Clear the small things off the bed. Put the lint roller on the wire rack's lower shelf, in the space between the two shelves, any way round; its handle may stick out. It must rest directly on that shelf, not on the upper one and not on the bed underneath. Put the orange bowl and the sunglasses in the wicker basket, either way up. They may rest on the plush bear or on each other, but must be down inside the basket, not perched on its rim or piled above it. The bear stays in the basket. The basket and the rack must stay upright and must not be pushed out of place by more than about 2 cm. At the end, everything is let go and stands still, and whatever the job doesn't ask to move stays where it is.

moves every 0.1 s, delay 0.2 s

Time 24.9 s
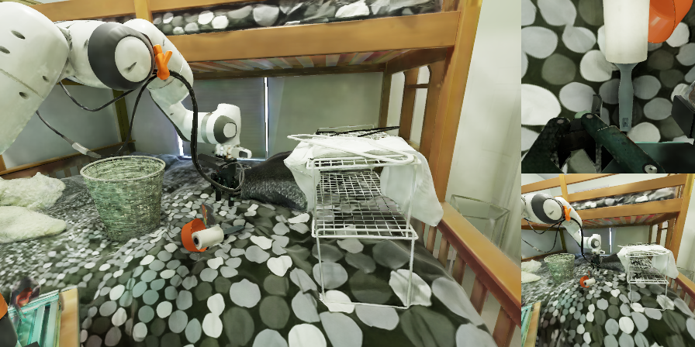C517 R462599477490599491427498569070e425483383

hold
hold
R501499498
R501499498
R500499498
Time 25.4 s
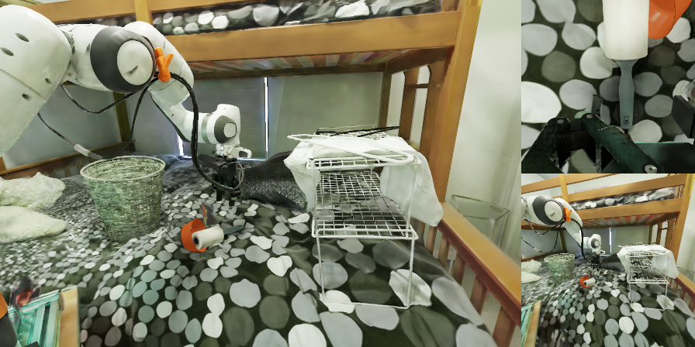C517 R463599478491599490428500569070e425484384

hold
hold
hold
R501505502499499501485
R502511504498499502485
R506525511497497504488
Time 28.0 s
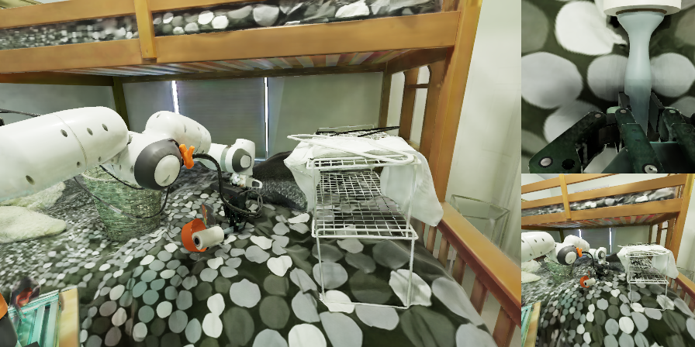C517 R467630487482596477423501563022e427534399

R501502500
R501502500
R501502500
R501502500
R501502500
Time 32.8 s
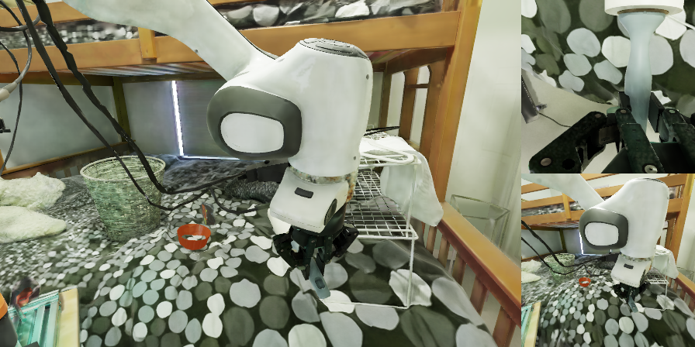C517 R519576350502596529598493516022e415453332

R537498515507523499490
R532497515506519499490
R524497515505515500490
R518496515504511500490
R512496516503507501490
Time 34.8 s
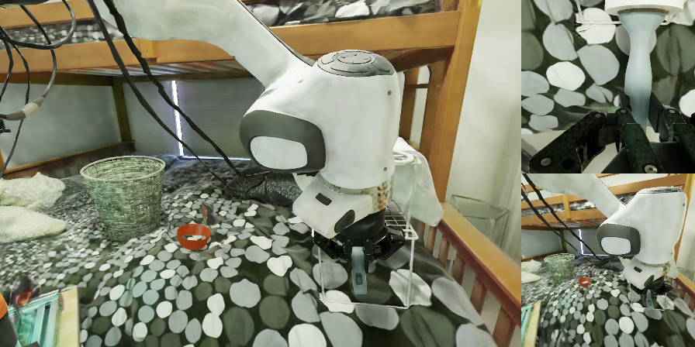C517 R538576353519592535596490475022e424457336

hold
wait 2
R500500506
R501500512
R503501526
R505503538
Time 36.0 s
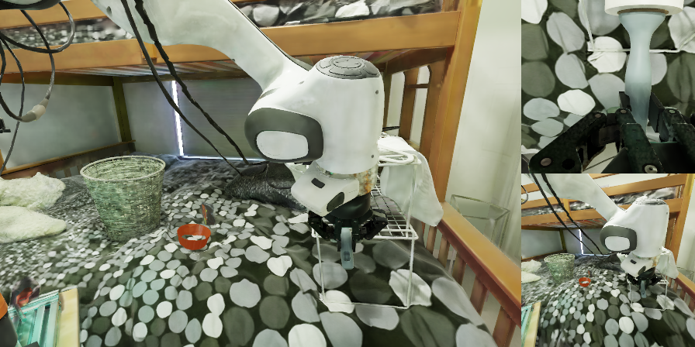C517 R538576371516591538597493476022e425458339

R514509532497502497490
R514510528497501497490
R513510527497501497490
R512512522497501497490
R511513517497501497490
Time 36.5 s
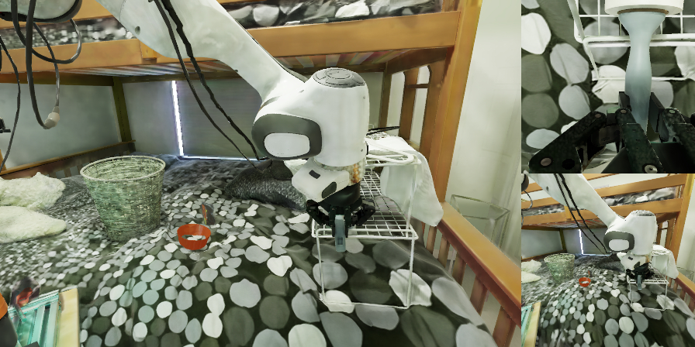C517 R540578386516591538597493476022e428461345

R510516511497502497490
R509518506497502497490
R509518504497502497490
R508517503498502497490
R508512502498502496490
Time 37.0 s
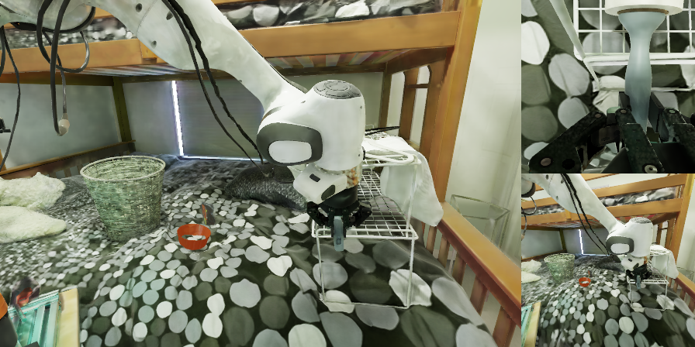C517 R541583392515592537597493476022e431464348

R507507502499501496490
R506503502499501496528
R506501501499501496528
R506501501499501496528
R505502500499500497518
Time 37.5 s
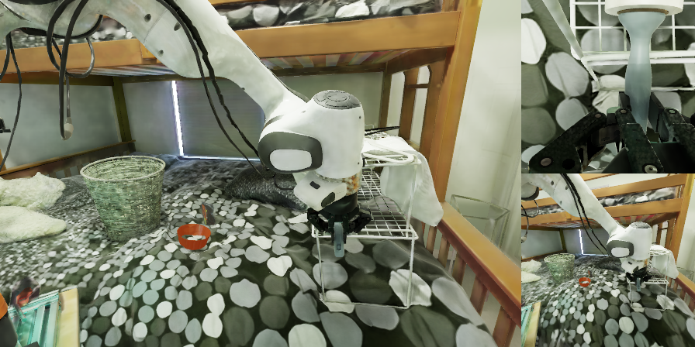C517 R541586392516592536597493476027e433465349

R502503500499500498509
R501504500
R500504500
R500503499
R499501498
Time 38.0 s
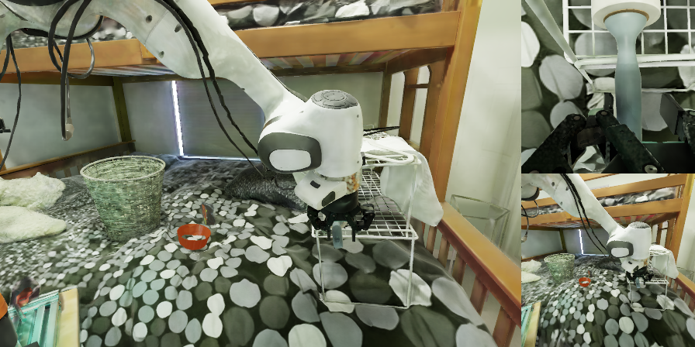C517 R543586393518592536596491475050e433465350

R499500498
R499499498
R499499498
R499499498
hold
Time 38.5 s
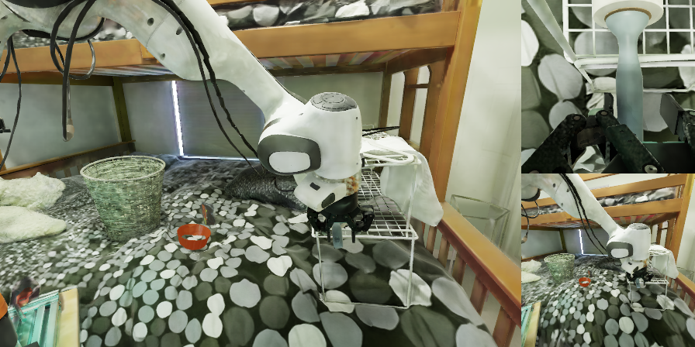C517 R543586393518592536596490475050e433466350

hold
hold
R498499501
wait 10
R497498493
R495496487
R491492471
R487489457
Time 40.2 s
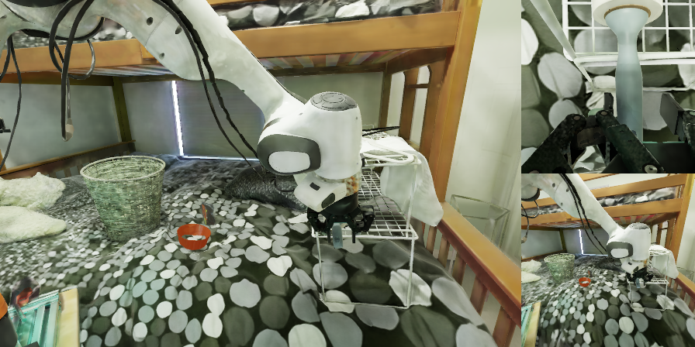C517 R543586392518592535596490475050e433465349

R475484445498496501500
R465481438497493502500
R446478447492484504500
R431476458487476506500
R422476474485470507500
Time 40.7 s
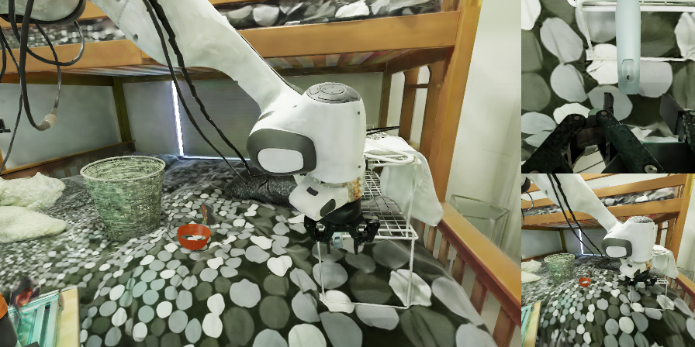C517 R537583375517593533597490478050e427460344

R420477484484467506500
R426481497486465504500
R434485505488463502500
R445491517491462499500
R454494526493461497500
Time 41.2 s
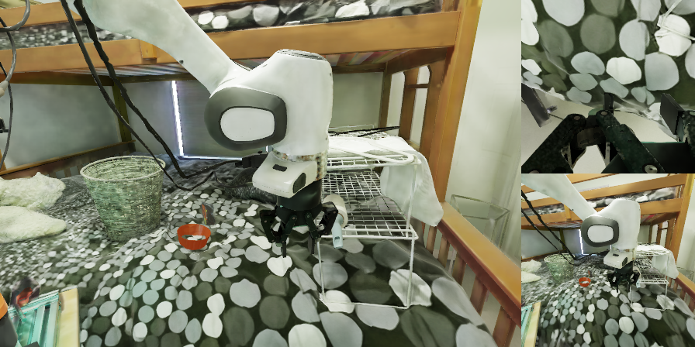C517 R511576367499598519598497517050e411452335

R460497533495460496500
R464498536496459496500
R467498537496459496500
R469498537497458495500
R470498537497458495500
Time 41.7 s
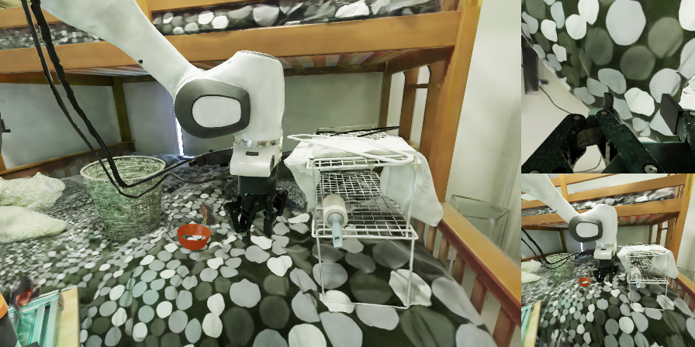C517 R492576379494599511578498562050e401449332

R470498538497458494500
R471498538497459494500
R472498539497459494500
R473498540498459494500
R474499540498459494500
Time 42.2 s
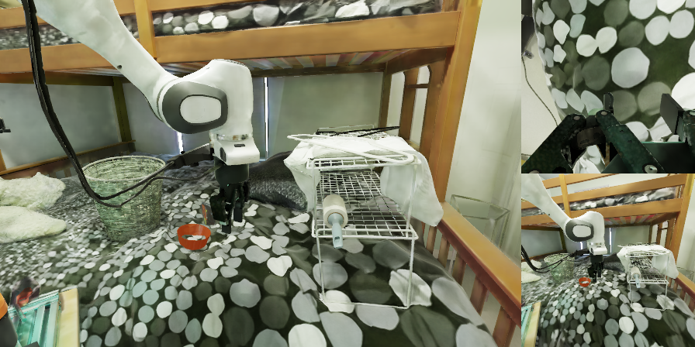C517 R478576394493600505536497593050e398449333

R474501541499459494500
R474503542499458494500
R474507545499458494500
R475510547500458494500
R475515549500458494500
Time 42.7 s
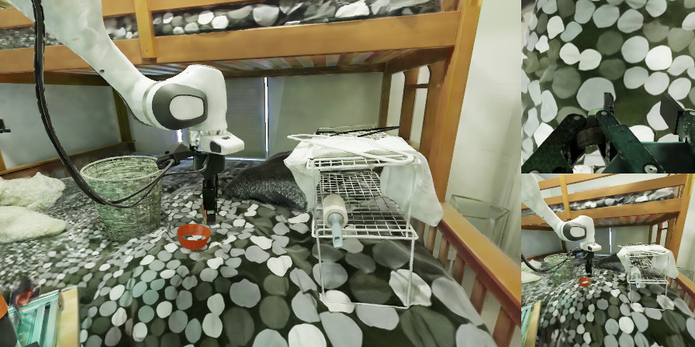C517 R463577409495600501485498599050e396449335

R475518551500458495500
R475521554500459496500
R475523557501459497500
R476524560501458497500
R475525561501458497500
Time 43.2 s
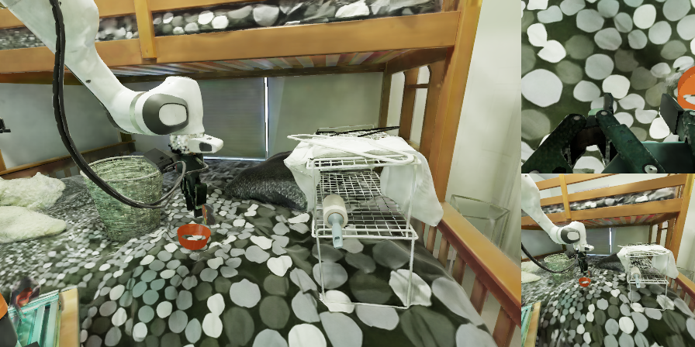C517 R448581424498600500437499578050e397450341

R474526563501458498500
R473527564501458498500
R474527564501459498500
R474526563502460498500
R477524559502464499500
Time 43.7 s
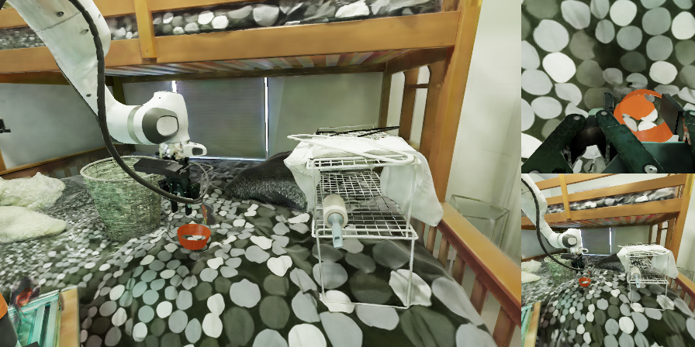C517 R434589441499600499407499536050e400453354

R479523556502467499500
R484519550502472499500
R487517545502476499500
R491514538502482499500
R495511532502486499500
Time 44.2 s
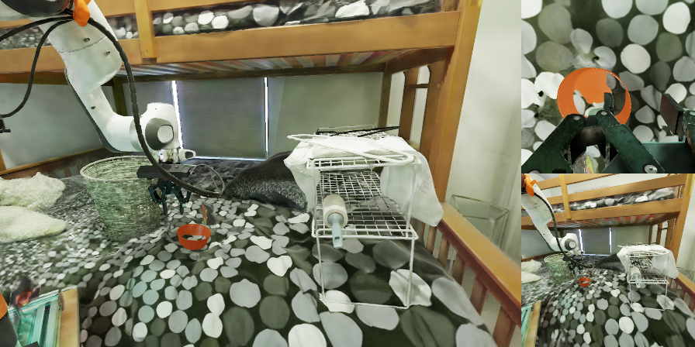C517 R423596456499600498400499495050e403459365

R499507525502491499500
R501505521502494499500
R503503518502496499500
R503502516502497499500
R503502515502497499500
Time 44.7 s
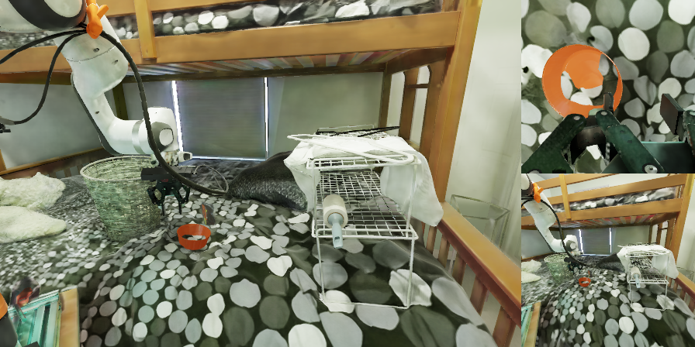C517 R420599461499600498401499483050e405462370

R502503515502497499500
R502503513
R502503510
R502502506
R502501503
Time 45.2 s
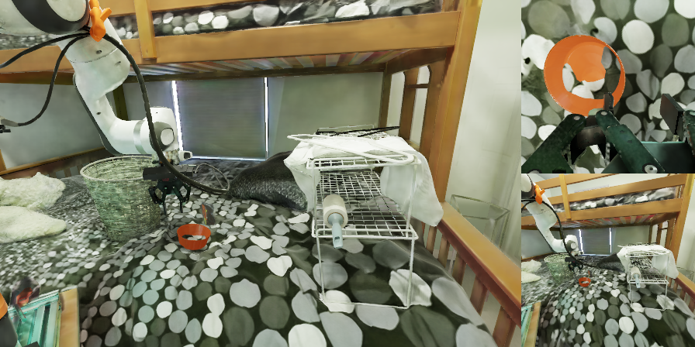C517 R420599464500600499402500480050e405463371

hold
hold
R500499498
R500499498
R499499498
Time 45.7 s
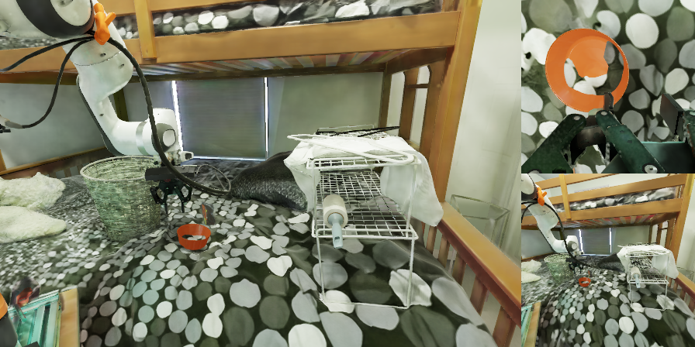C517 R421600465500600500402500480050e406464372

R499499498
R500499498
R500499498
R500499498
R500499498
R500499498
R500499498
R500499498
R500499498
R500499498
R500504498
R500510498
R499523498
R499534499
R500545500
R500551502
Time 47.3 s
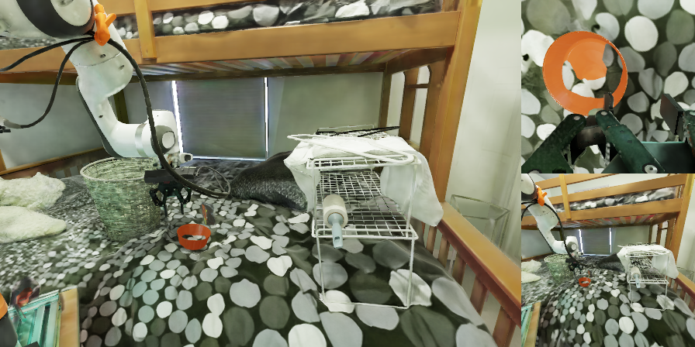C517 R420602464500600500402500479050e406464373

R501549504
R500544505499503500500
R500534507499503500500
R501526509500503499500
R502517511500503499500
